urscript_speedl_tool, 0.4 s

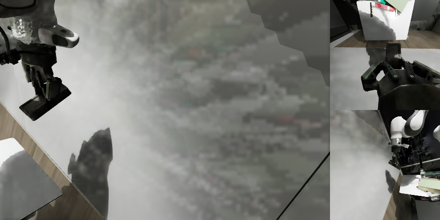R -280 220 489, 17 93 34, -89 0 46, 50. Camera 509, 9 19 98, 90 -44 0

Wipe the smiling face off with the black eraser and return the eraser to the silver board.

speedl(in_tool([0.076, -0.016, 0.091, -0.01, 0.48, -0.02]), a=5)
rq_move(231)
